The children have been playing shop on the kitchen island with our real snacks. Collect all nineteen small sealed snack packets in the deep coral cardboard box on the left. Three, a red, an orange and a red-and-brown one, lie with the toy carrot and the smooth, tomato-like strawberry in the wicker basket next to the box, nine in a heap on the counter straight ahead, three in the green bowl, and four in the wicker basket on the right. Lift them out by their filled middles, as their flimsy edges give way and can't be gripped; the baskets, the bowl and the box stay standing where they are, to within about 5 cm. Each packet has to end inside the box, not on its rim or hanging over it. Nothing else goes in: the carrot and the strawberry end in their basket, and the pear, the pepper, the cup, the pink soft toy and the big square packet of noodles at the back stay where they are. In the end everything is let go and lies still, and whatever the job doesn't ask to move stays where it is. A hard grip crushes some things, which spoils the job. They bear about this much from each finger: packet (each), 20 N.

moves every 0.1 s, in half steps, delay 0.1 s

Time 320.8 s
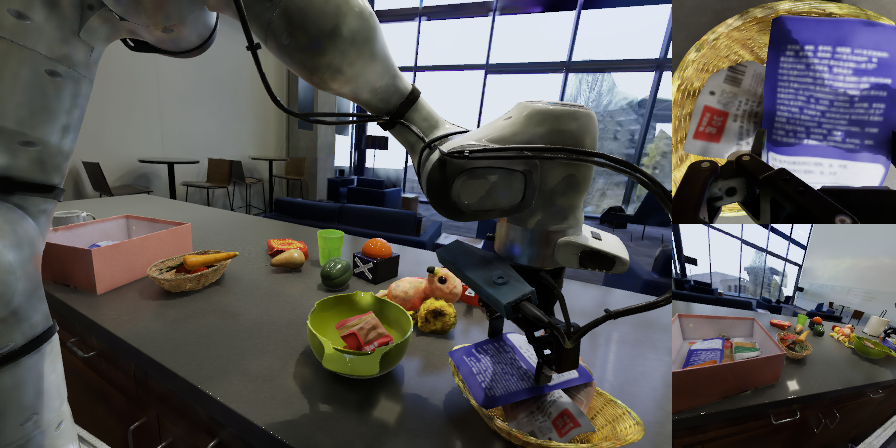C513 R565572354512598513476490597088e450457344

R494518500
R493512499
R493506499
R493504499
R493504499
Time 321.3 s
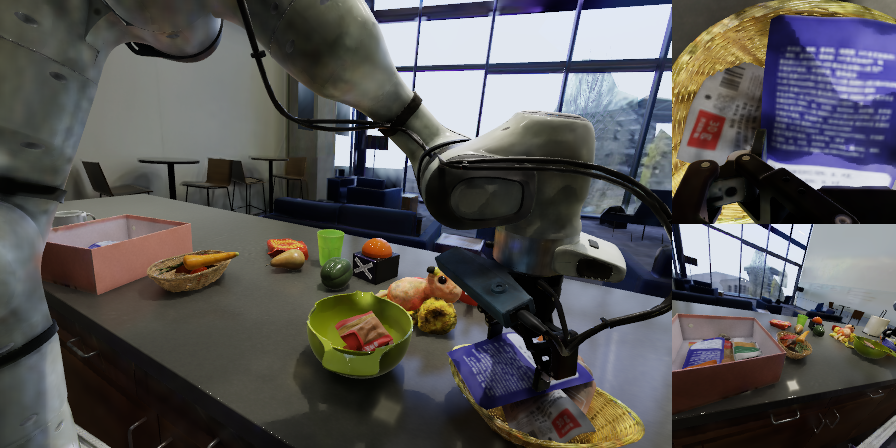C513 R565574354512599513476490597088e451458344

R493504499
R491502498
R491500498
R492496501
R493494502
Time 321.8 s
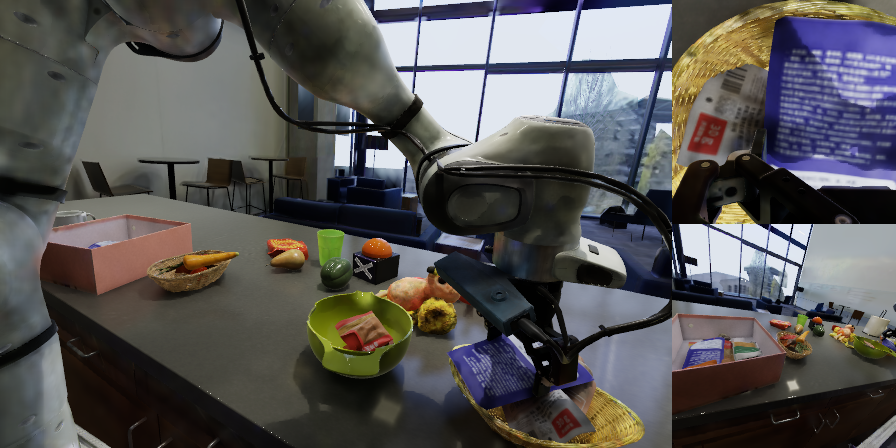C513 R565576354512598514475490596088e451457343

R495492503
R497494503
hold
hold
hold
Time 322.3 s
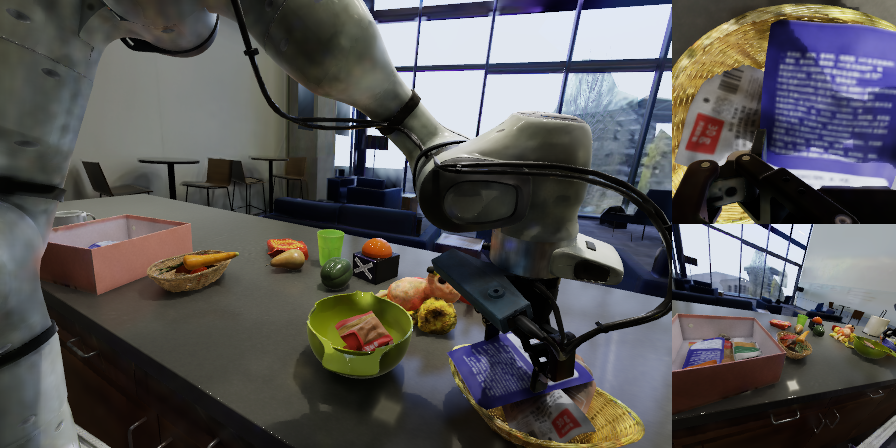C513 R564574354513598515475489596088e450457343

hold
R501502498499500502481
R501502498499500502481
R501502498499500502482
R501502498499500502493
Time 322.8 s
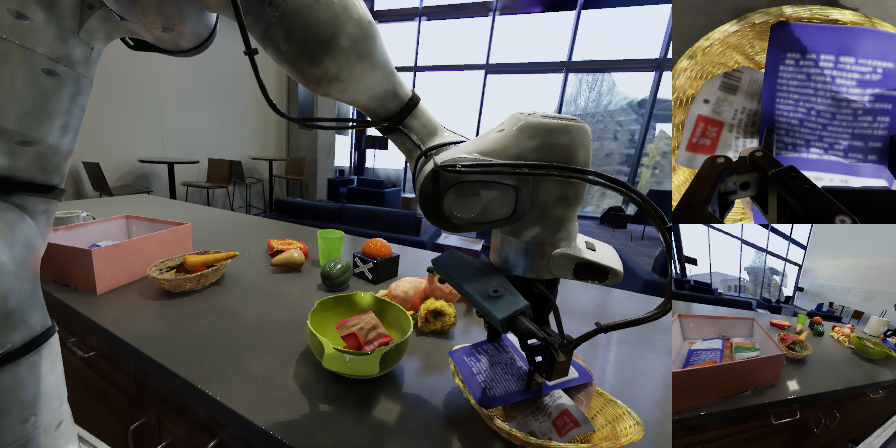C513 R564574354513598515475489596068e450457343

hold
hold
R501502498499500502506
R501502498499500502505
hold
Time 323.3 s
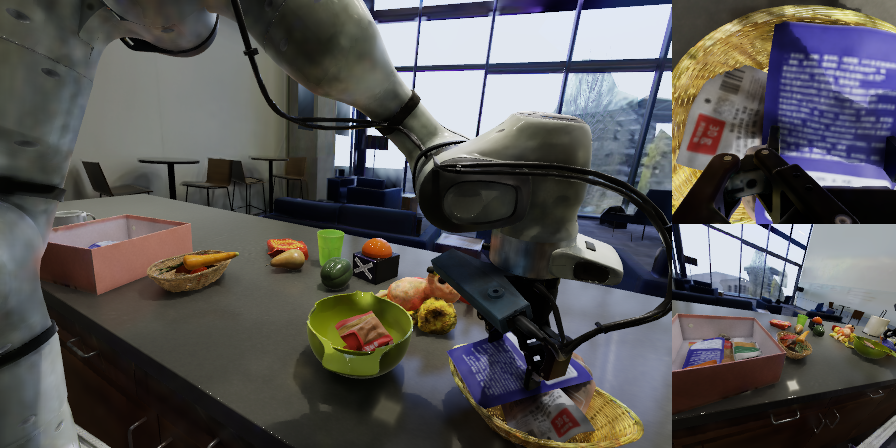C513 R564574354513598515475489596075e450457343

hold
R503500500499500502493
R503500500500500500493
R504498498500500500495
R504498498
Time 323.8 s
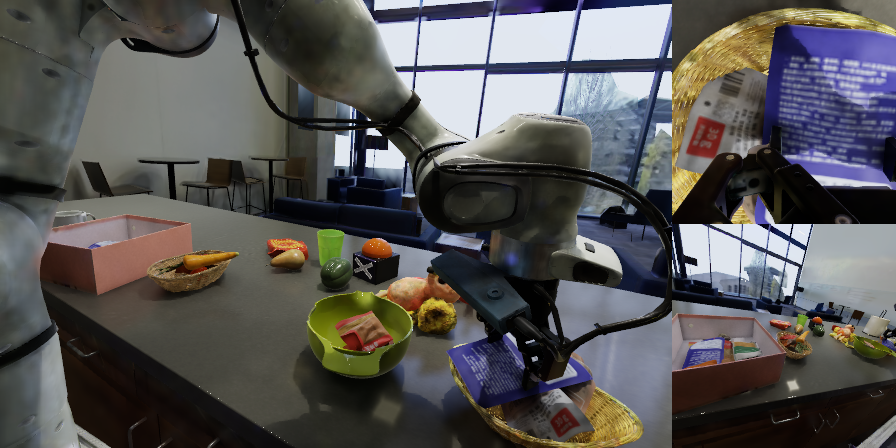C513 R564575354512598515475489596068e450457343

R504498498
R504498498
hold
hold
hold
R500500500500500500505
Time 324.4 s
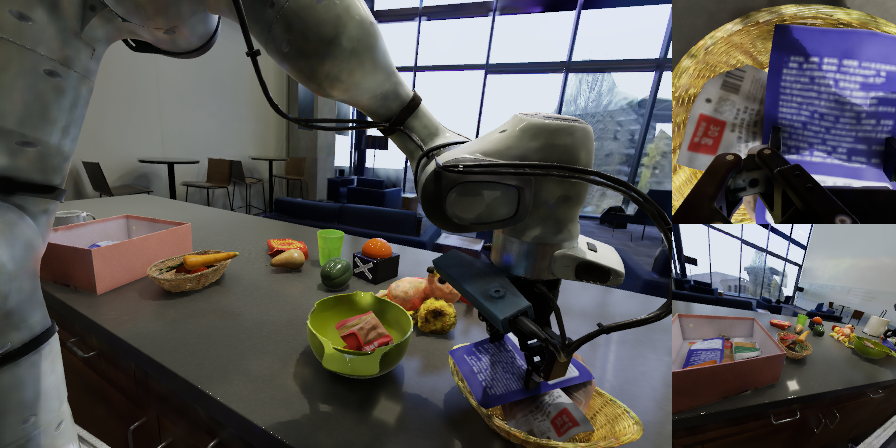C513 R564575354512598515475489596068e451457343

R500500500500500500505
hold
hold
R497502500500500500494
R497500500500500500494
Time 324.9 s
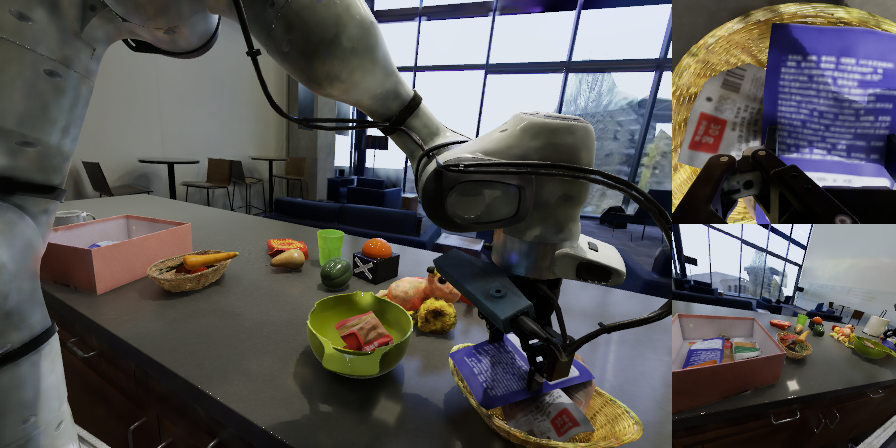C513 R564574354512598515475489596072e451457343

R497500500500500500495
hold
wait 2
R499502502500500500506
R499502502500500500506
R499502502500500500505
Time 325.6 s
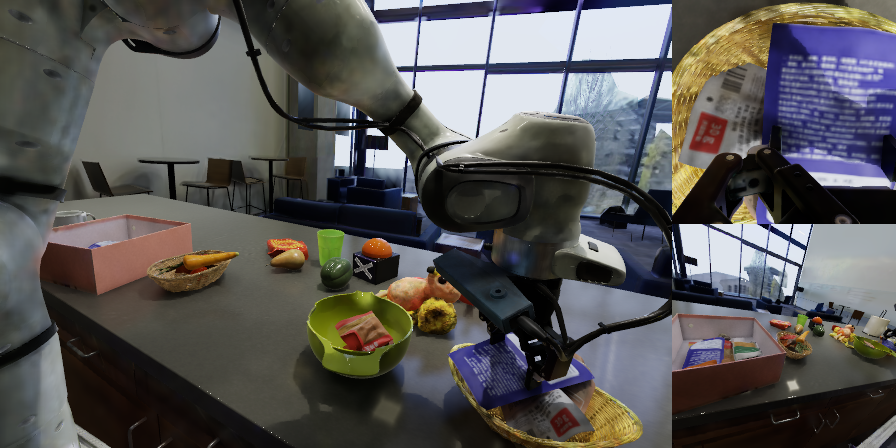C513 R564574354512598515475489596074e451457343

R499500502
R499500502500500500493
R499500502500500500493
R499500502500500500495
hold
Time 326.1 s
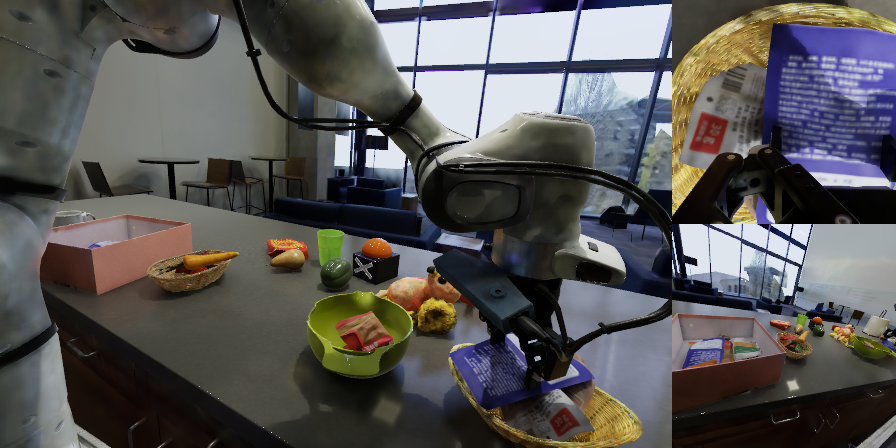C513 R564574354512598515475489596067e451457343

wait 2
R499500502500500500506
R499500502500500500506
R499500502500500500505
hold
R498500499500500500493
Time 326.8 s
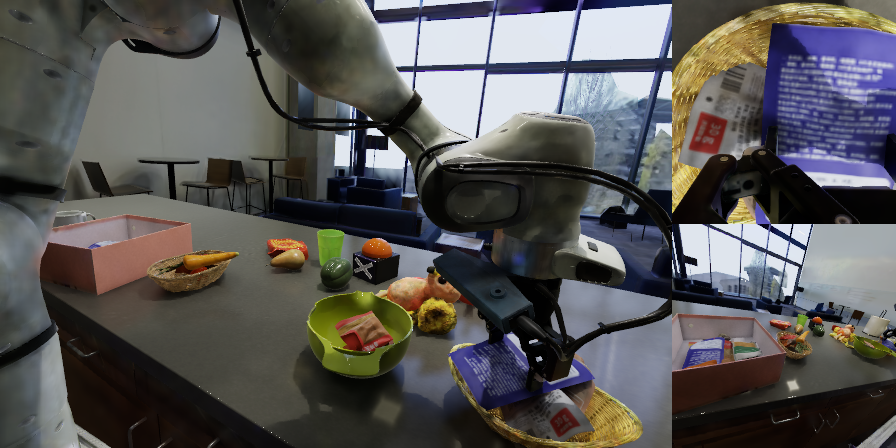C513 R564574354512598515475489596073e451457343

R498500499500500500493
R498500499500500500494
hold
hold
hold
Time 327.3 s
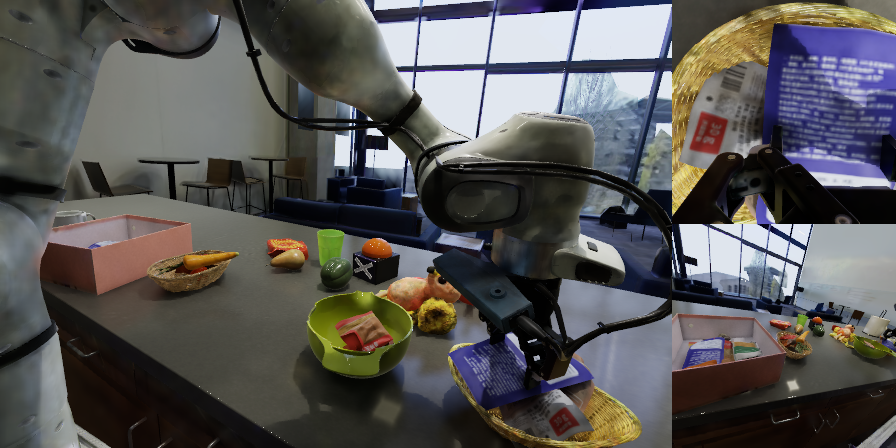C513 R564574354512598515475489596067e450456343

R498480499
R498460499
R498426499
R500396500
R502372501
R502360501
R500396500
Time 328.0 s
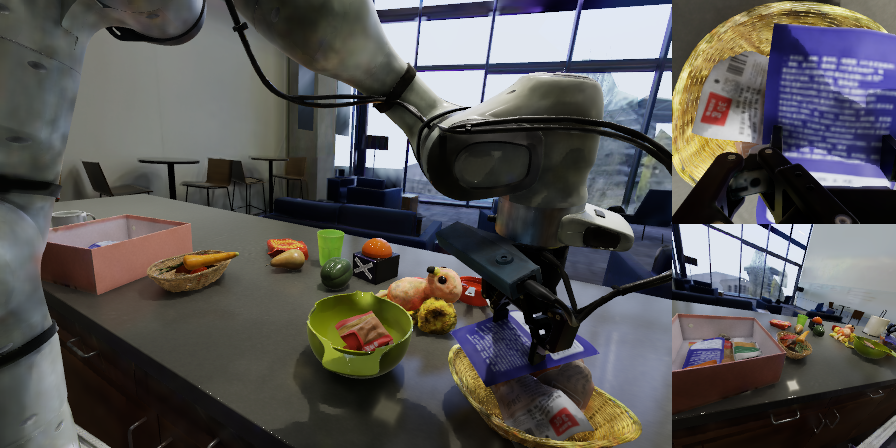C513 R564560354512598515474489596067e446454340

R501436498
R501472498
R504490498
R504494498
R506494500
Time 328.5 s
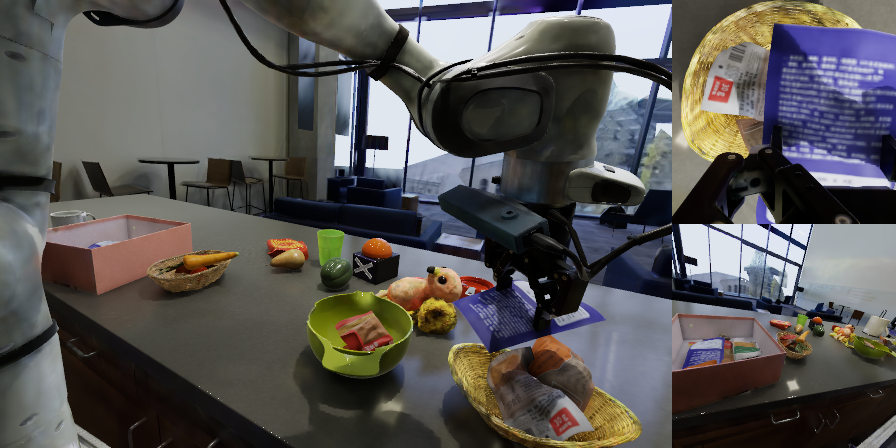C513 R564553354512598516474488596067e442451337

R507494498
R507494498
R507496498
R506498500
hold
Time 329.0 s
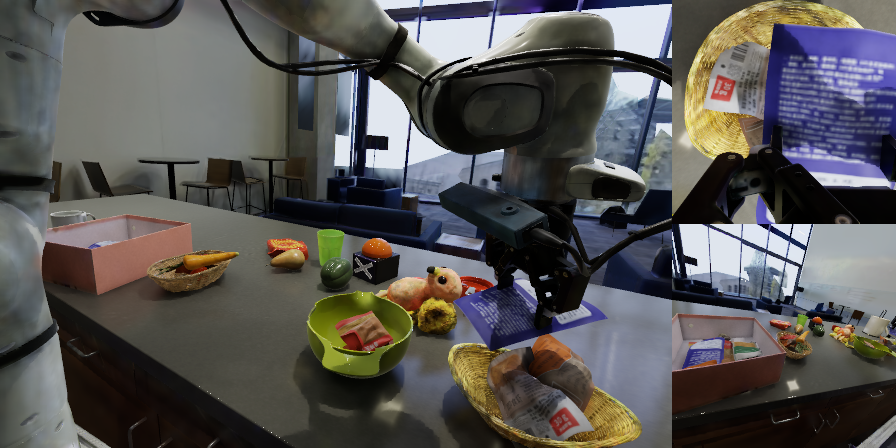C513 R564552354512598515475488596067e442451337

hold
hold
hold
hold
hold
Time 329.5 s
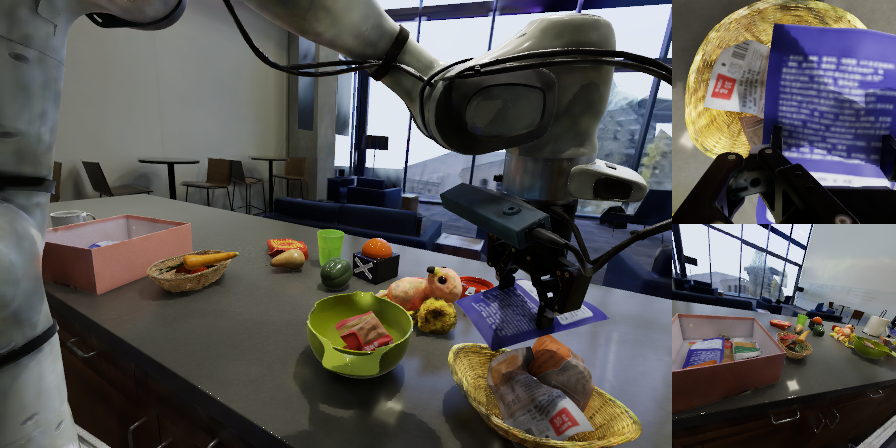C513 R564552354512598514475489596067e442451338

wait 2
R473498514500498500500
R448498527498494499500
R423498542498492499500
R404498550498490499500
R394494552501490498500
R414494537504492495500
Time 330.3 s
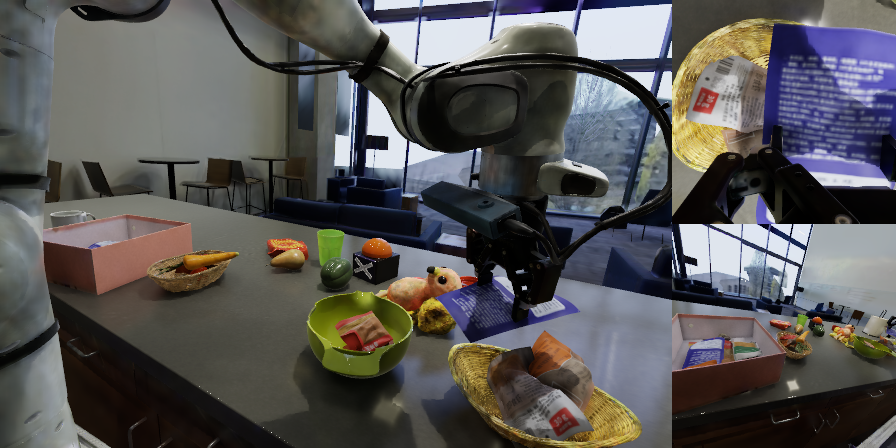C513 R556553361509599511471492595067e438449336

R414494537504492495500
R410496539504490495500
R402498546502490494500
R413498542504492493500
R410496545504490493500
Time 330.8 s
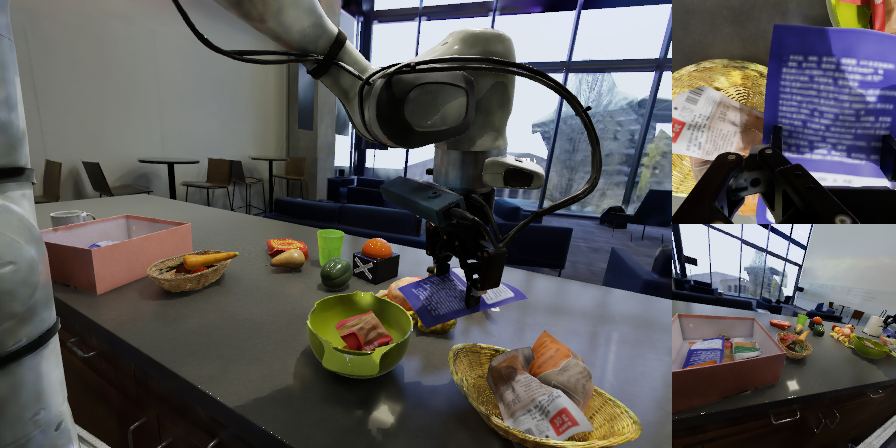C513 R542552368509599510466493594067e429446331

R406496544505490494500
R400496547504488495500
R414496540504490495500
R413496542504490495500
R412496543504490493500
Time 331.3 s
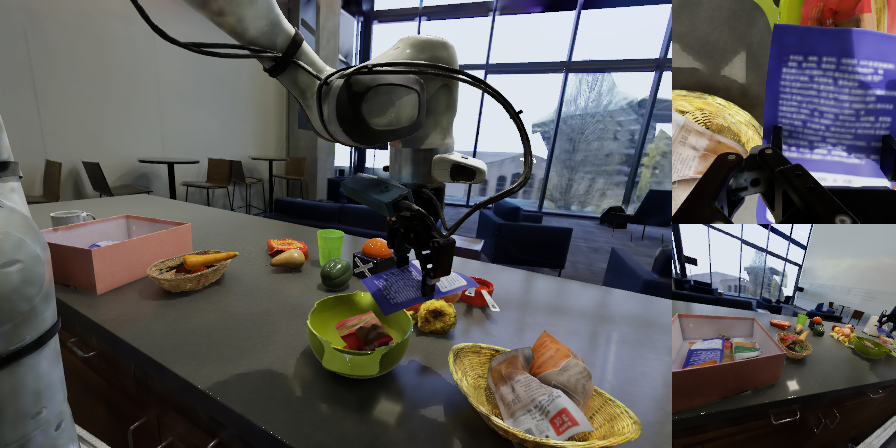C513 R529552375507599510461494592067e421444326

R403496547504490493500
R416496541504492493500
R413496542504490495500
R411496540504490495500
R406498544502488494500
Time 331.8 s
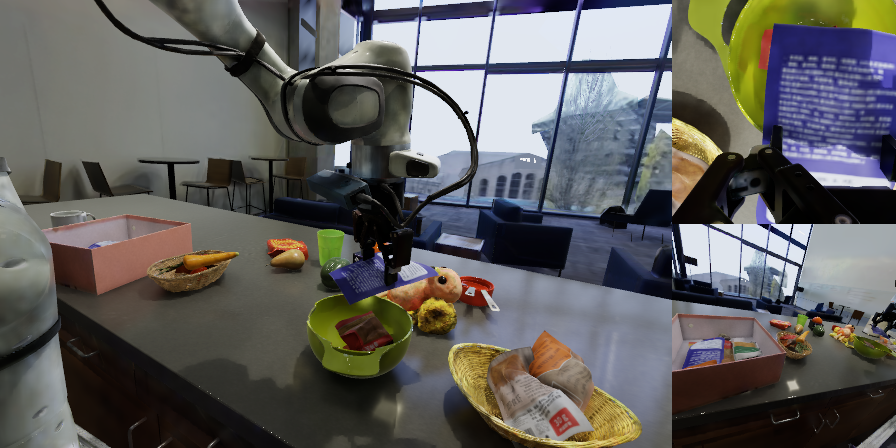C513 R515552383507599509456495589067e414444321

R418498536502490494500
R414498537502490494500
R411496538502490494500
R404498542501490496500
R416498534503490497500
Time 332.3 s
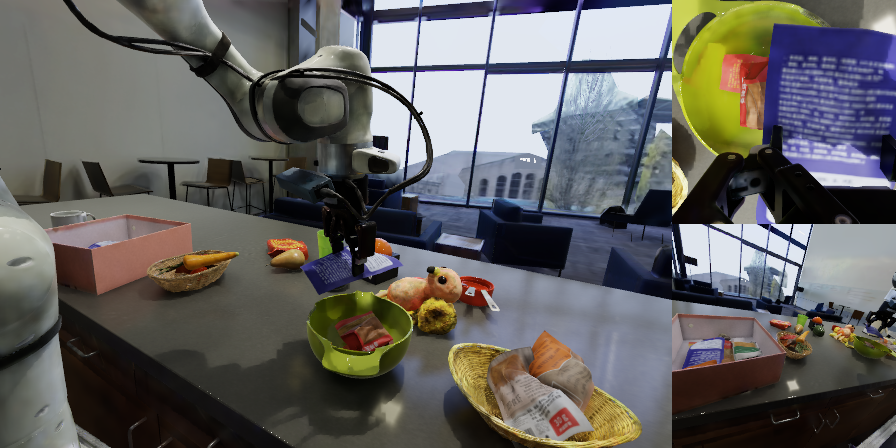C513 R502552391507599509451496587067e409444317

R415498533503490497500
R413498532503490497500
R404498537500490497500
R416498529500490497500
R412498530500490497500
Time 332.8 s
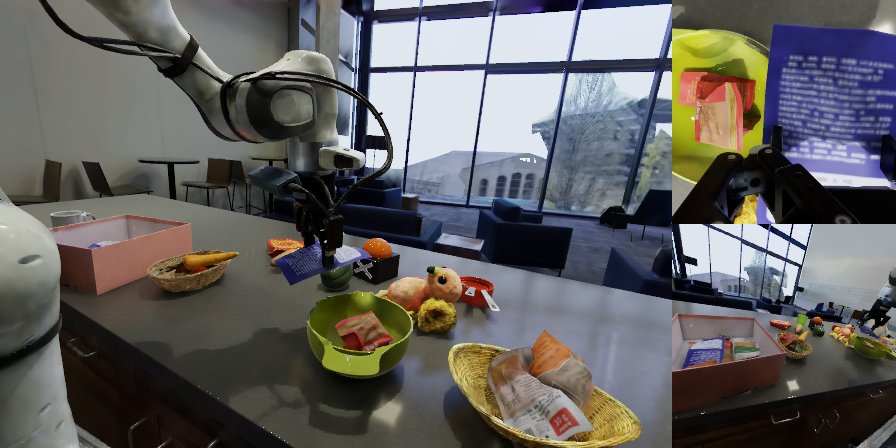C513 R488552400507599508445497584067e405444315

R412498530501490498500
R404498534501490498500
R417498527501492498500
R413500529500492500500
R412500530502490501500
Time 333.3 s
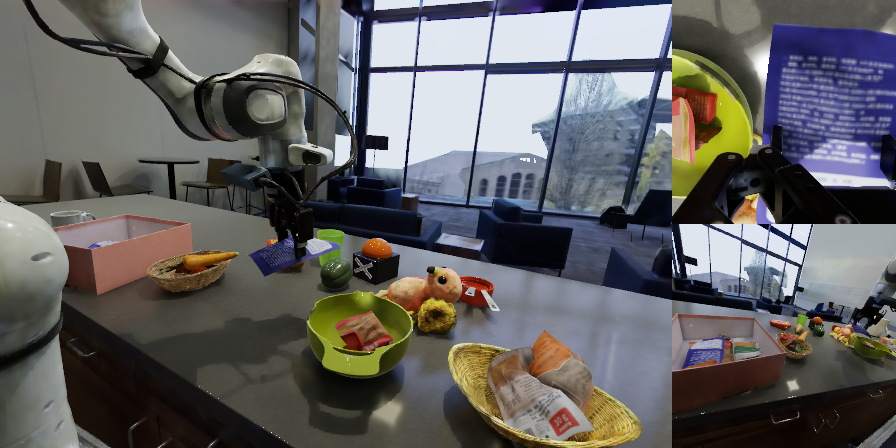C513 R475551407508599507441499580067e403445313

R402500536502490501500
R415500530503492503500
R412500530503492503500
R409502531502492504500
R402502536502490504500
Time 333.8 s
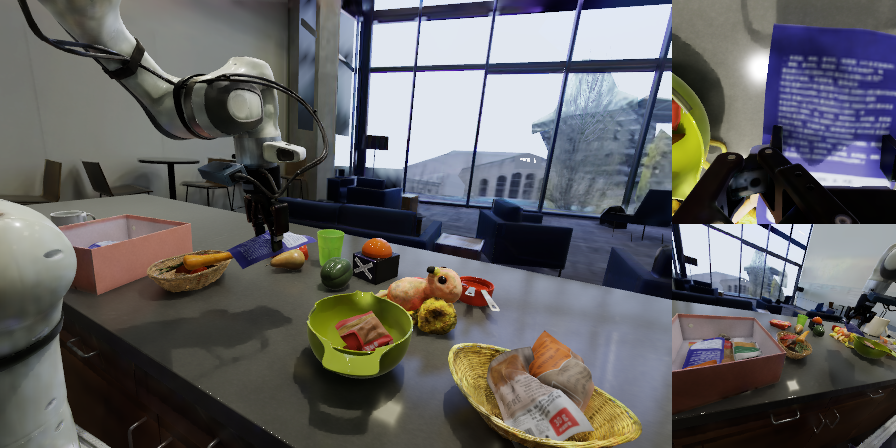C513 R462551415508599506436500577067e402445312

R416502529502492504500
R415500530502492504500
R415500533500492503500
R407500539500492503500
R418500536500494503500
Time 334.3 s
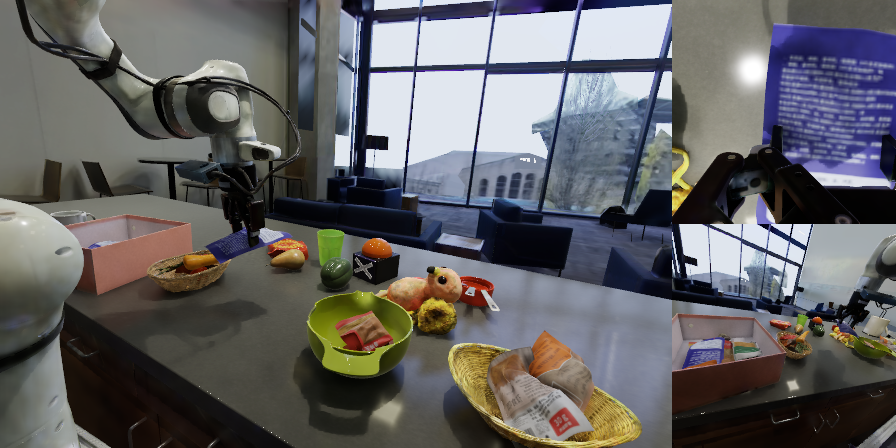C513 R448551421508599506431501573067e401445313

R417500540500492506500
R417500543499492507500
R410502548498492506500
R421502541498492506500
R420504543498492506500
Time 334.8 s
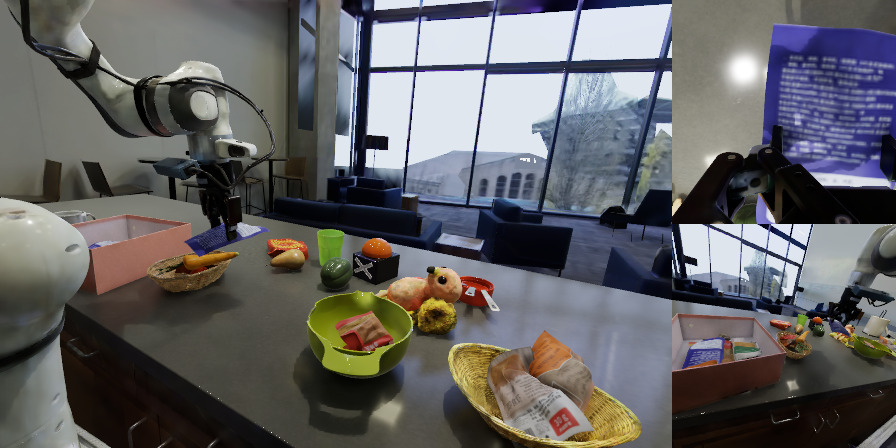C513 R434551428508599506427501569067e401445315

R416504544498492506500
R409504549498492506500
R420502540498492506500
R417504543496492507500
R416504544496492507500
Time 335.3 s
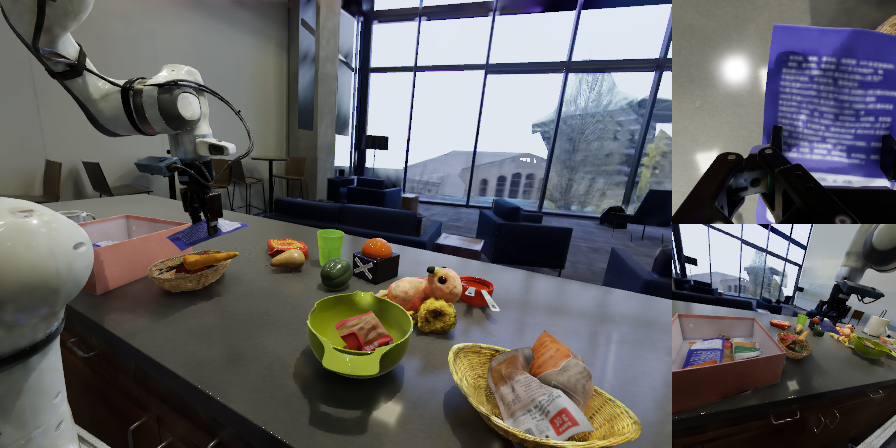C513 R421551436507600506423502564067e402444321

R408502548496492507500
R420504540496494507500
R417504540496492507500
R414504543496492507500
R408504548498490506500
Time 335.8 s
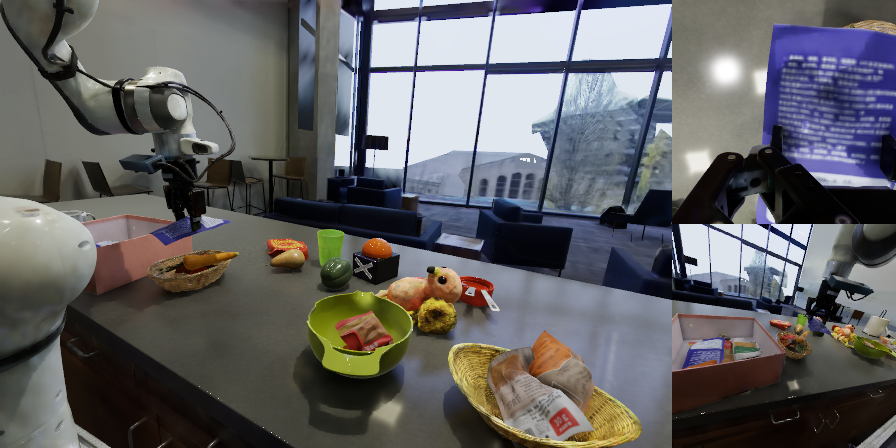C513 R408551443506600505420502560067e403444328

R420504540498492506500
R420504540496492505500
R420504543495492503500
R415502549495490503500
R428502542496490502500
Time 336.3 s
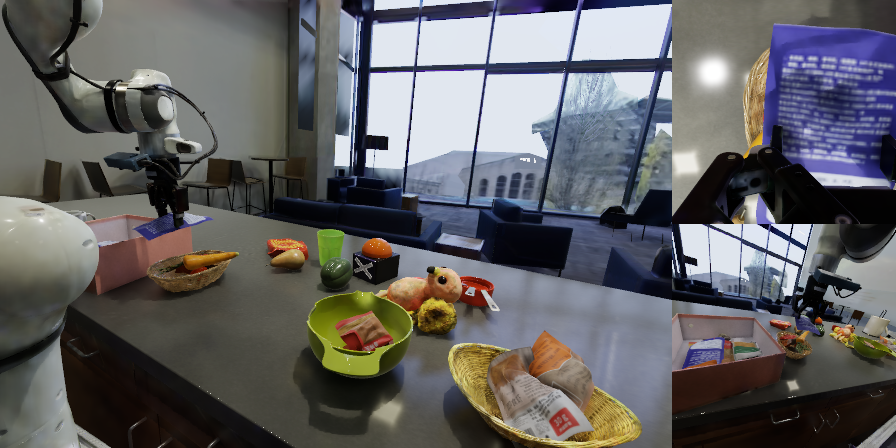C513 R393551451504600504417501556067e404444336

R427504543496490502500
R423504545496490502500
R415504549496490502500
R426504542496492502500
R424504544496490502500
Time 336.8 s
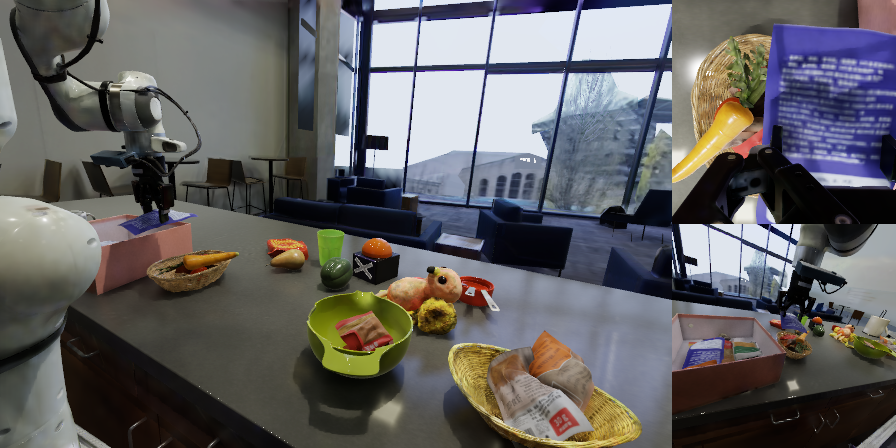C513 R380551459503600503414501551067e405446346

R420504545496490502500
R414502550496488502500
R424502541497490503500
R422502544497490503500
R420502545496490502500
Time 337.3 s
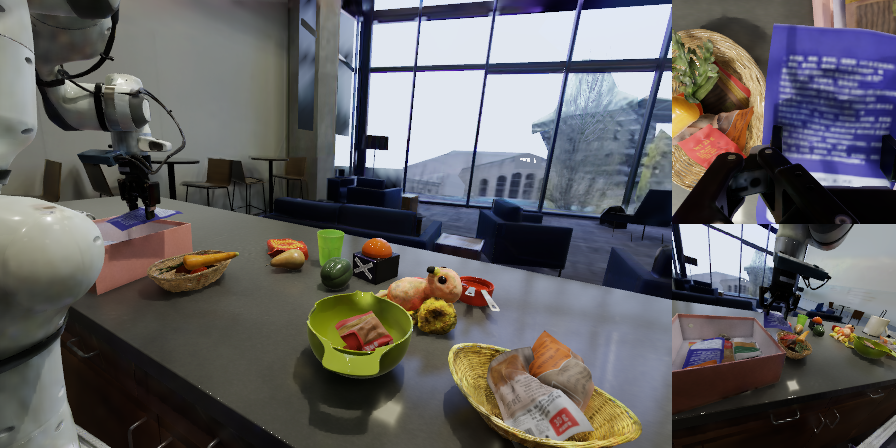C513 R367551466502600503411501546067e404450357

R411502550496490502500
R422502544496490502500
R419504544497490503500
R416506547497490503500
R408504551496488505500
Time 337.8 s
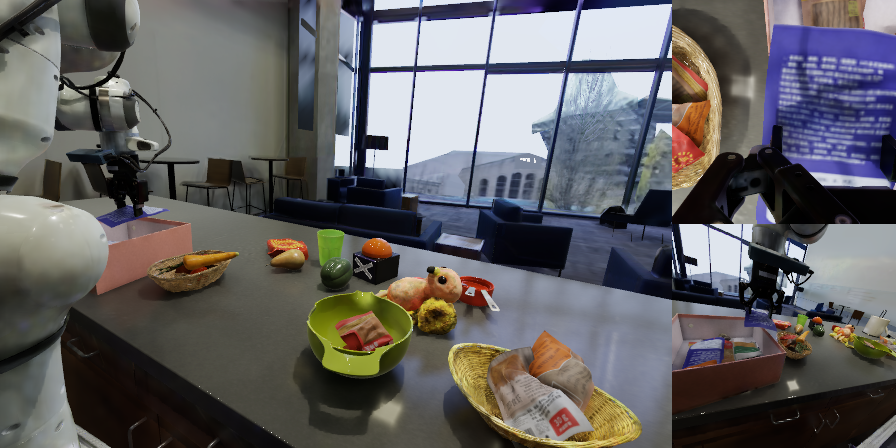C513 R354551474502600502409501541067e403455367

R420504543496490505500
R424522541496490505500
R427538540497490503500
R423552542497488503500
R436546533497490503500
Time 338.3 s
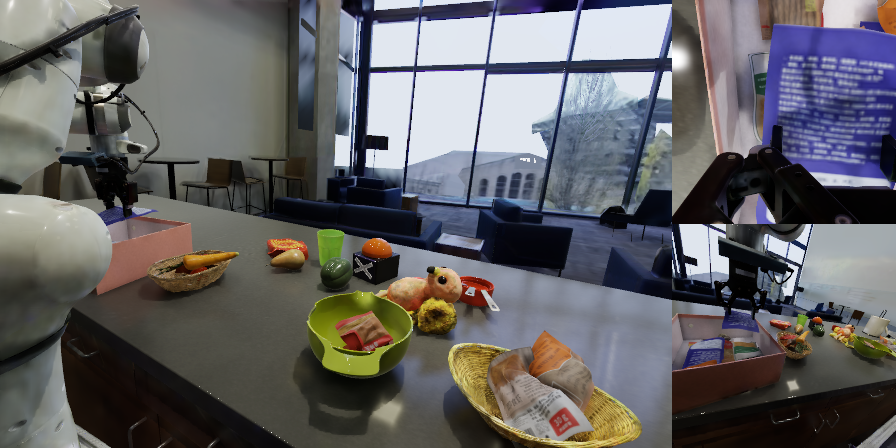C513 R342556480501600501407501536067e399463377

R451558527497494503500
R468566520
R476570516
R477566515
R478546513
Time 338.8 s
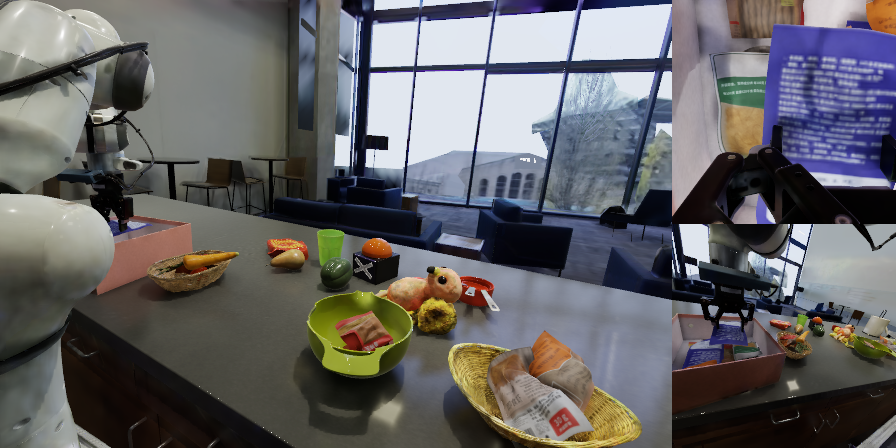C513 R337568483502600499406502534067e396470384

R480536512
R483528511
R483524511
R484524510
R482522509
